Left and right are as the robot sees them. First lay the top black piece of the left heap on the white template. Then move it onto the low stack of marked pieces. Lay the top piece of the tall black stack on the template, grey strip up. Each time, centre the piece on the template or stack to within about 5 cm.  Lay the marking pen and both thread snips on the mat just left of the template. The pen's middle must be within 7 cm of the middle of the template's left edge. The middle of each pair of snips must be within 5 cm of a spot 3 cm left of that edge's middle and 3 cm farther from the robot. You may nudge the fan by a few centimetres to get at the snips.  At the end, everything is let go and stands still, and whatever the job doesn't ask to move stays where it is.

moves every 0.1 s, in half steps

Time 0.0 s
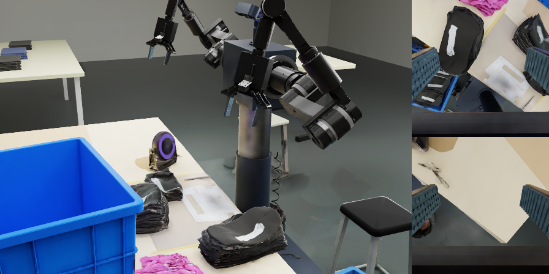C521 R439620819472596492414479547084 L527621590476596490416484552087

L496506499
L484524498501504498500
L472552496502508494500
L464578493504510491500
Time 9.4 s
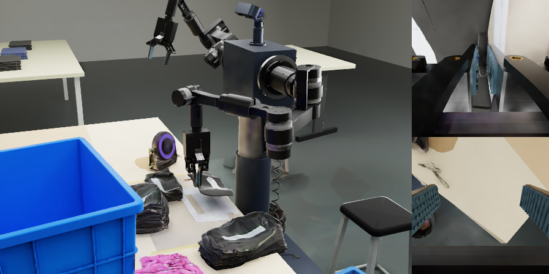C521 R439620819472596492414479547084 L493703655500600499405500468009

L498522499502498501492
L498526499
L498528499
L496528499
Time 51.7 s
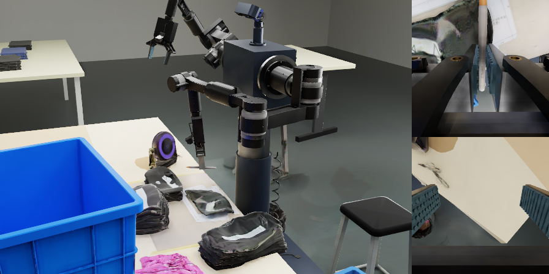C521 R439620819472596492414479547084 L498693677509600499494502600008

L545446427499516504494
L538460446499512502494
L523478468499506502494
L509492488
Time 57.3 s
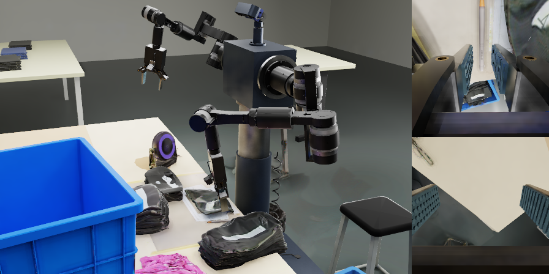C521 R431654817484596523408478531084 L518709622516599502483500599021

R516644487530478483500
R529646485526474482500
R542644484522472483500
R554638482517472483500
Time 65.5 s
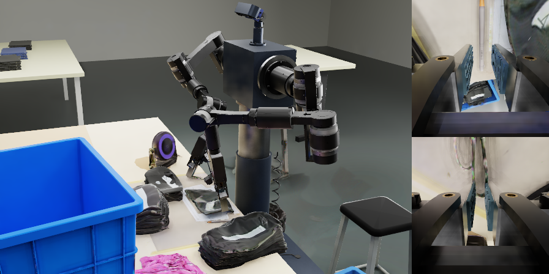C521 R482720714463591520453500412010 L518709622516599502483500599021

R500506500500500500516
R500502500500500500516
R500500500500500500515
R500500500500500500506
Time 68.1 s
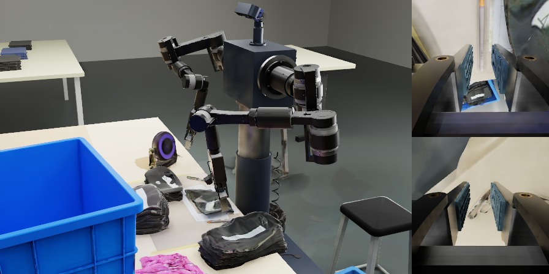C521 R479708773478593531469523408023 L518709622516599502483500599021

R504496519
hold
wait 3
R497502503498502499500
R489508511497508497500
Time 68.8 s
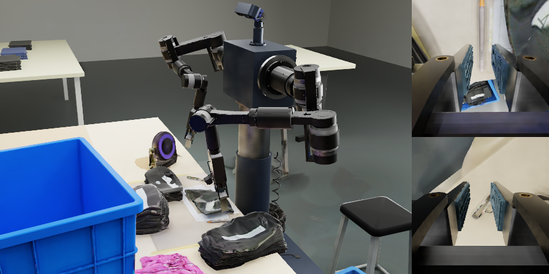C521 R478708775480593531468524408023 L518709622516599502483500599021

R481516521497516492500
R474520529493522489500
R468520535490528488500
R461518536485534488500
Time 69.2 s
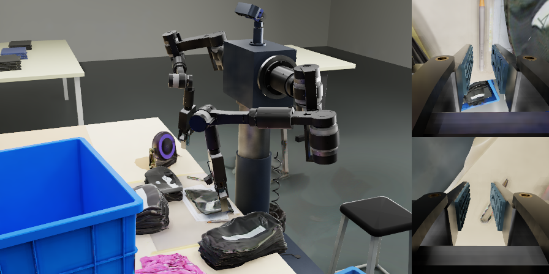C521 R473712780493596527455521413023 L518709622516599502483500599021

R453514534483536489500
R450508530480538490500
R450502526479538494500
R448498523479534499500
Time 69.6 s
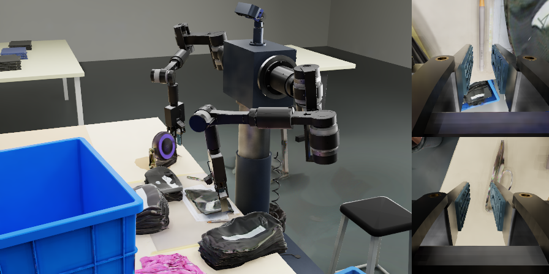C521 R463714786504599513435512425023 L518709622516599502483500599021

R452496520482530502500
R460494515487524501500
R475494510491514501500
R490498505
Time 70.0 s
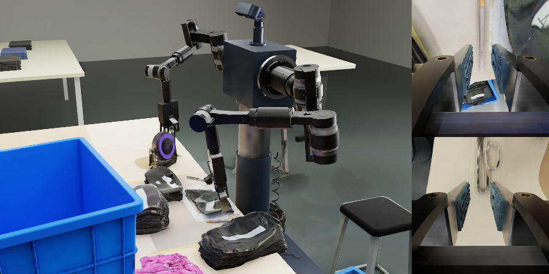C521 R456713788504600504425505434023 L518709622516599502483500599021

hold
hold
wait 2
L497500501
L486500508499504502500
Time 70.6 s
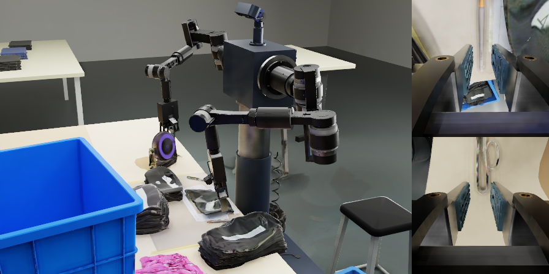C521 R456713789504600503424505435023 L517709622516599502484500599021

L471500519501508503500
L458500531501510503500
L446498542500512504500
L436496555500516504500
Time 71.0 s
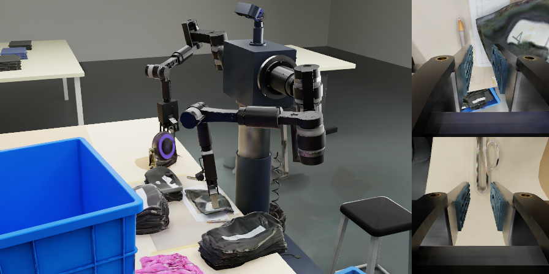C521 R456713789504600503424505435023 L510709628514599502490499600021

L431496568500520504500
L430496583502522505500
L430492595502522505500
L432490607500524506500
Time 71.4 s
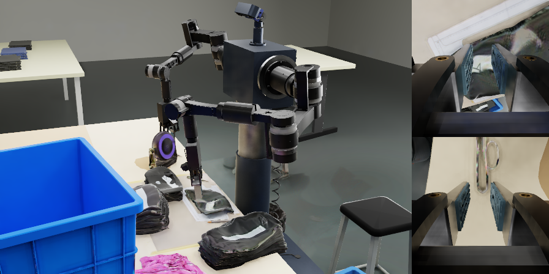C521 R456713789504600503424505435023 L493708647510599501507498600021

L438490620500524506500
L446488627502524505500
L456486633502526505500
L468486635500524506500
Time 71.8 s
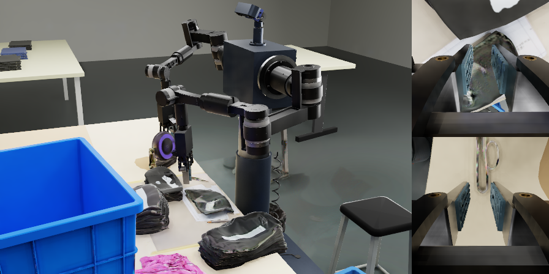C521 R456713789504600503425505435023 L482705673506600500524498597021

L481488636500522506500
L490488629500522504500
L499488621500520504500
L508488610500518504500
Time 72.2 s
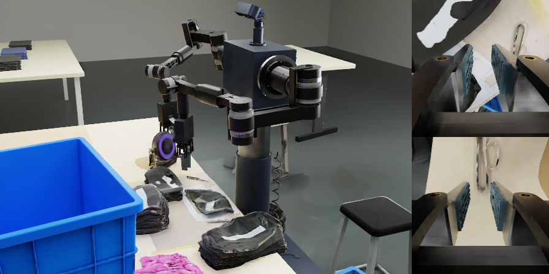C521 R456713789504600503425505435023 L481703699502600500538499592021

L511490594500516504500
L511494577501514503500
L511496556499510502500
L507496533
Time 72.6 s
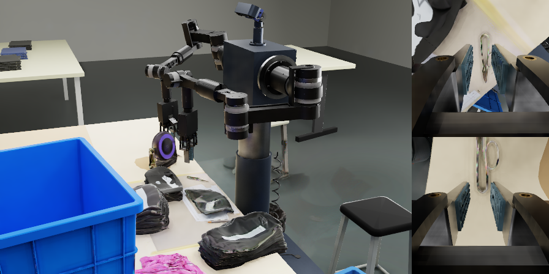C521 R456713789504600503425505435023 L483702713500600500546500589021

L501498513
hold
hold
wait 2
L500512500
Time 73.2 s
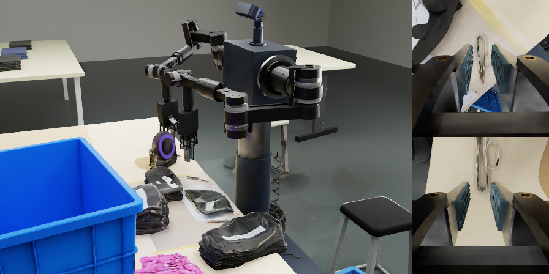C521 R456713789504600503425505435023 L483701714500600500546500589021

L501524498
L503528499
L502528501500502500500
L502522501
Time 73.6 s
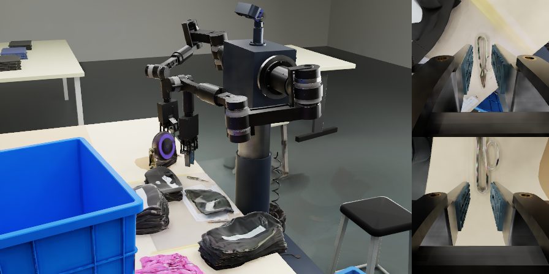C521 R456713789504600503425505435023 L483707714500600499547500588021

L502522501500502500505
L500526500500502500505
L500528500502500501505
L503528499
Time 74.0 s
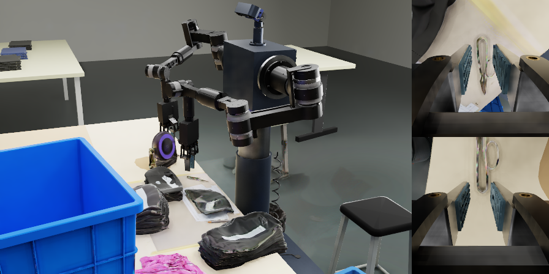C521 R456713789504600503425505435023 L483713714500600500548500588024

L503528499500502500500
L500528500
L500518500
L502516501
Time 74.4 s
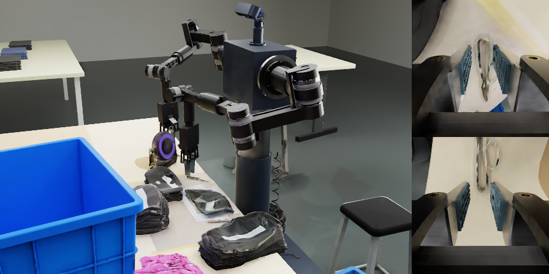C521 R456713789504600503425505435023 L483717713500600500548500588024

L500518500
L500518500
L500516500
L502512501
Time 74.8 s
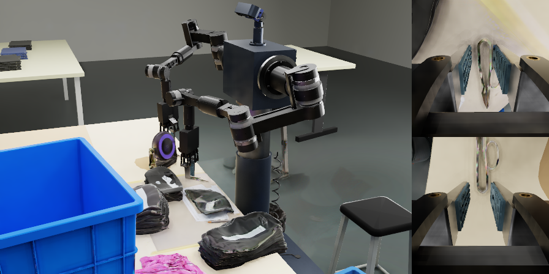C521 R456713789504600503425505435023 L483721713500600500548500588024

L500508500
L500506500
L500506500
L499504502500500500476
